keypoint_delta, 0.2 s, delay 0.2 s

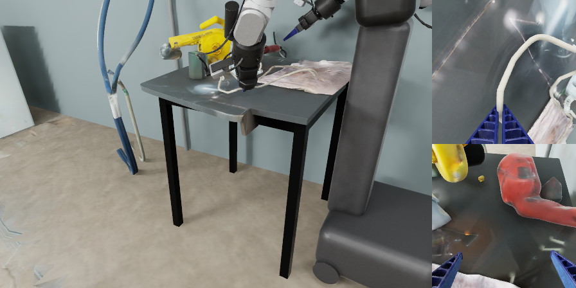R 308 231 1416, -73 60 32, 42 2 91, 103. L 82 320 984, -6 81 59, -15 -59 79, 7. Camera 357, -1 47 88, 100 3 0

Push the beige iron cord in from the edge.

L502509493503502499501495509
